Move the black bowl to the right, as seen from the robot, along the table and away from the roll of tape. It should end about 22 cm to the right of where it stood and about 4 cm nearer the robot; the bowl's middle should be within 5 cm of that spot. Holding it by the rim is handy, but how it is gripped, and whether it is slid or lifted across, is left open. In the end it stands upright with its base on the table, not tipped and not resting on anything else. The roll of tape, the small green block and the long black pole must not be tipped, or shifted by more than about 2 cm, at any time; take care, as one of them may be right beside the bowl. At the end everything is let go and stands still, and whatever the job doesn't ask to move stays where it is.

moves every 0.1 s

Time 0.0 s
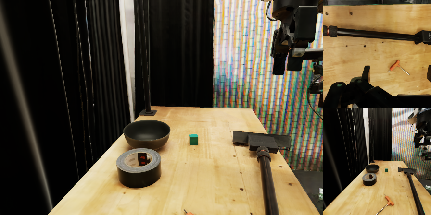C517 R566515351490597479478477405081e689461339

R493504506502497500465
R486509511503495500465
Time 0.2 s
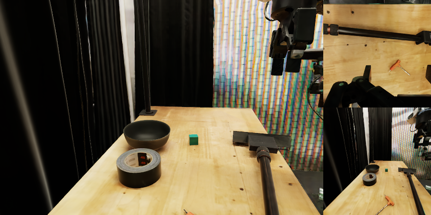C517 R565516352491598481481479404073e688459339

R473516520505491500468
R466519526506488501477
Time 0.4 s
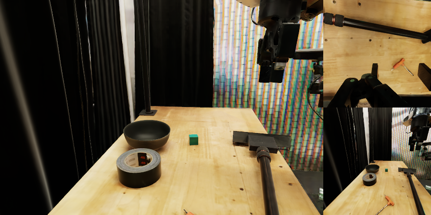C517 R559520356492598484488483402055e682455341

R459523532508486501487
R457525534509485501500
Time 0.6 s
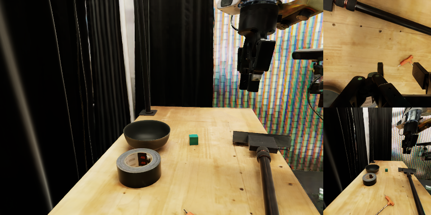C517 R550525363492599489499489401045e673450344

R456526534509485500500
R456525534509485501500
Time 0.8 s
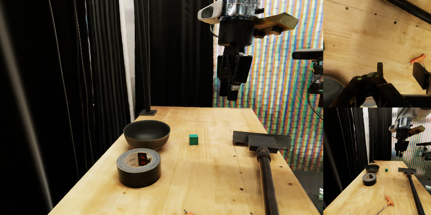C517 R541530370493600495510496401046e662446346

R457525535509484501500
R457527534509484501500
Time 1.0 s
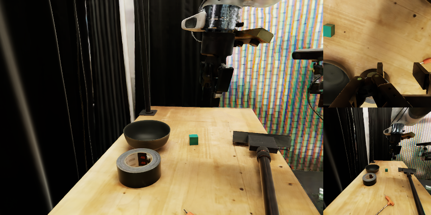C517 R533536377492600501522502403046e652444349

R457528534509485501500
R456528534510485501500
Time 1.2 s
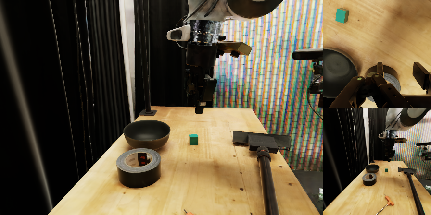C517 R524542383491599507533509406046e641443351

R458529534510484501500
R459529534509484501500
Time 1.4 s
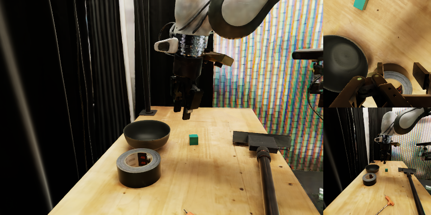C517 R515548390490599513544516412046e631444352

R464527530507487501500
R470523526507489500500
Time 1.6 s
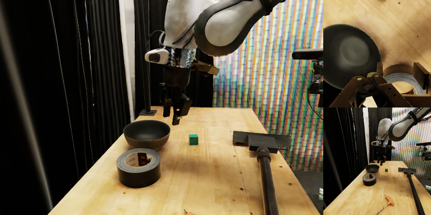C517 R508554396488598516552520417046e622445354

R479517518505493500500
R485512514503496501500
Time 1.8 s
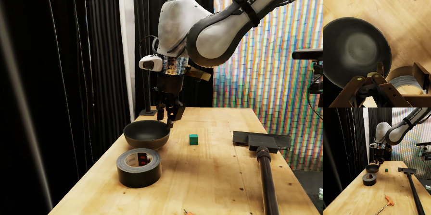C517 R504558399487597519556523420046e617447355

R492507509
R496504505
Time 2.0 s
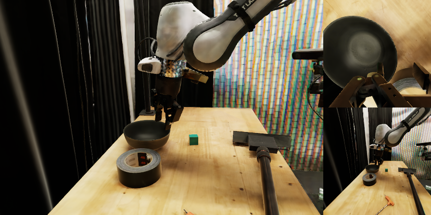C517 R503559401486597519557524421046e615447356

R498501501
hold
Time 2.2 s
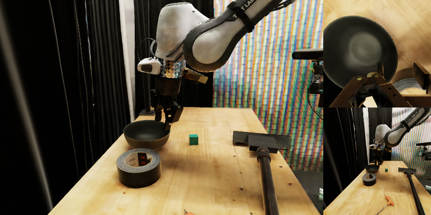C517 R502559401486597520557524421046e615447356

hold
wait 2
R499510495
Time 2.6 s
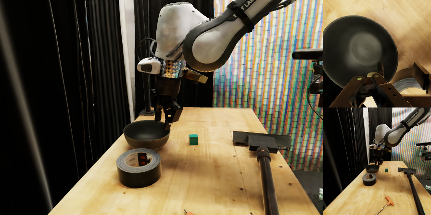C517 R502559401486597519557524421046e614448356

R498520490
R496532493
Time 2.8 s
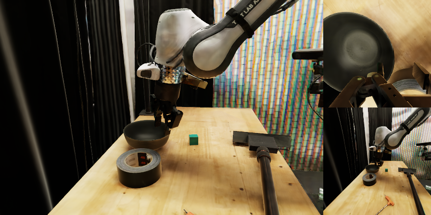C517 R502565398486597519557523421046e612448356

R495534501
R496527506
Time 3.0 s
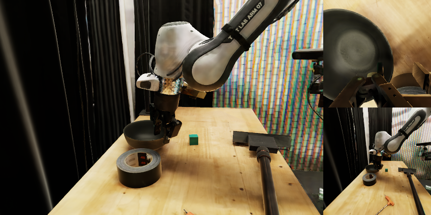C517 R501572399486597519557523421046e608450357

R496519505501500501500
R497509503501500501460
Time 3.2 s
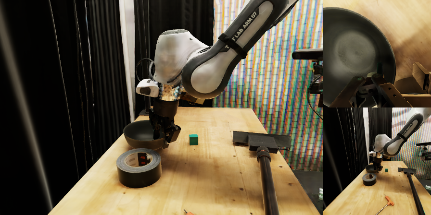C517 R500575400486597520557524421045e605451357

R499506502501501500460
R500502501501501500460
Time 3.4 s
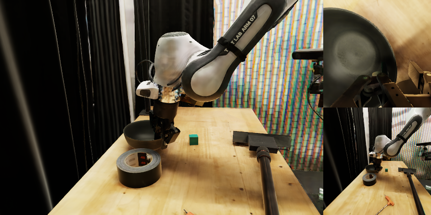C517 R500576400486597520557524421030e605452357

R500500501501500500466
R500499501500500500475
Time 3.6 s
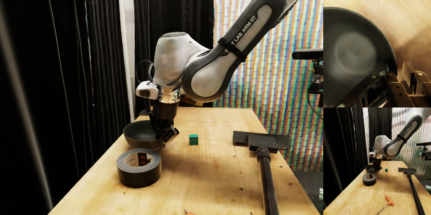C517 R500576400486597520557525421011e605452357

R500499501500500500484
R500500500500500500493
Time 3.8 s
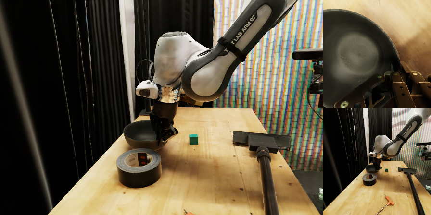C517 R500576400486597521557525421004e605452357

hold
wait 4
R502486502
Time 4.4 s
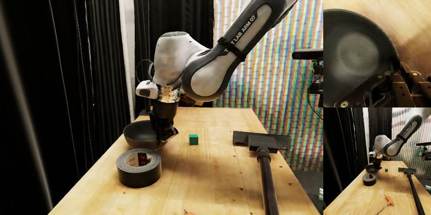C517 R500576400486597520557525421004e605451357

R503472505
R504467513
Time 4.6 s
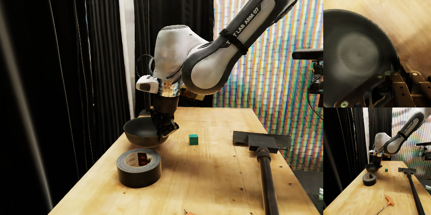C517 R501570401486597520557525421004e608450357

R504475519
R502492514
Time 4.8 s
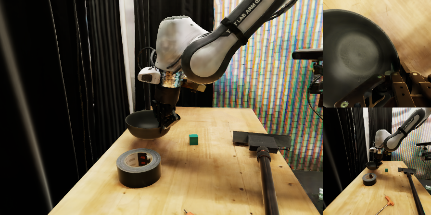C517 R502566405486597520556525421004e610449357

R498497505
R497497499
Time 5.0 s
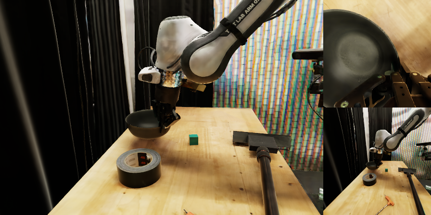C517 R502566405486597520557524421004e610449357

R498497501
R499497502
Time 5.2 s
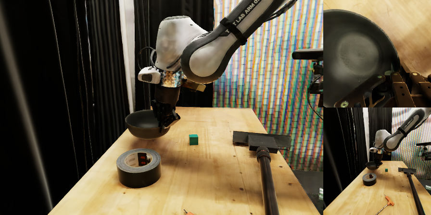C517 R502566405486597520557525421004e610449357

R499497502
R499498501
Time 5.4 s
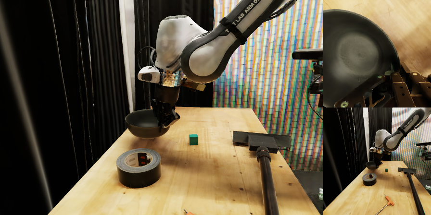C517 R502566405486597520557525421004e610449357

hold
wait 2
R503500510
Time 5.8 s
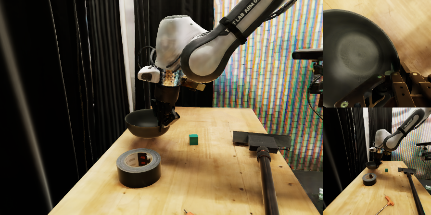C517 R502565406486597520556525421004e610449358

R505500520
R510500538
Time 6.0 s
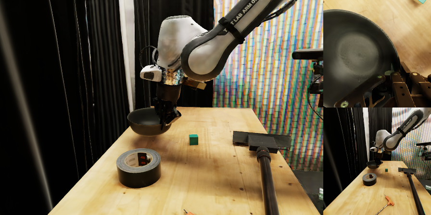C517 R504565411486597521556525421004e610449359

R511500547
R514501556
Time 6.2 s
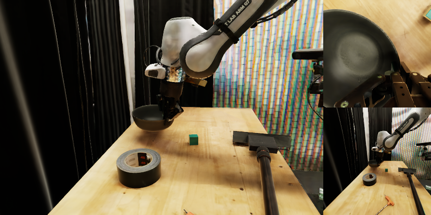C517 R506565422486597521556525421004e610450361

R514501558
R514502559
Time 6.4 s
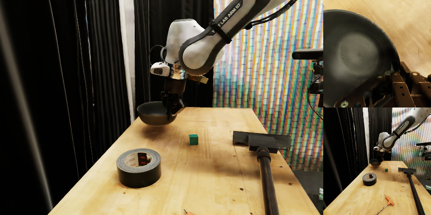C517 R510565434486597521556525421004e609451364

R513503559
R511509550
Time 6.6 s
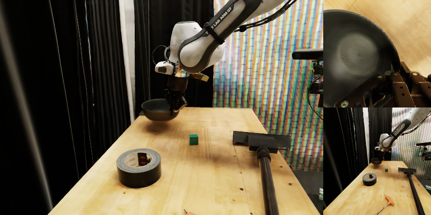C517 R513566446486597521556525421004e606453368

R509514540
R503521520
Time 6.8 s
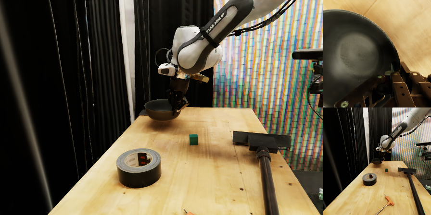C517 R515569453486597520556524421004e604455371

R499524508
R497518499
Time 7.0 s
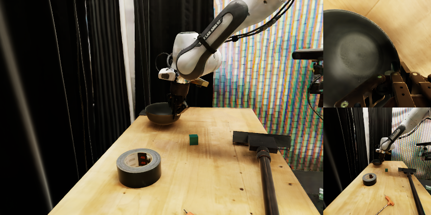C517 R515574454486597520557524421004e602457372

R498510499
R500502501
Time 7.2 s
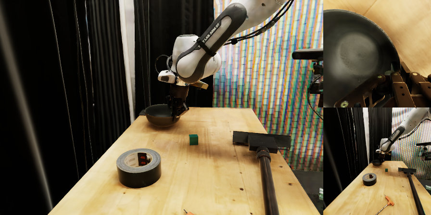C517 R514575454486597520556525421004e601457373

R501503500
R500502500
R500502500
R501502500
R501502500
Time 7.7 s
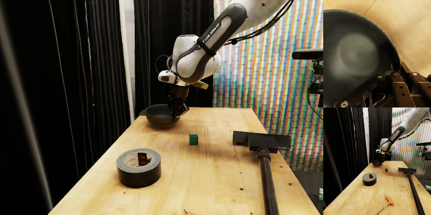C517 R514575454486597520556525421004e601457373

R501502500
R500502500
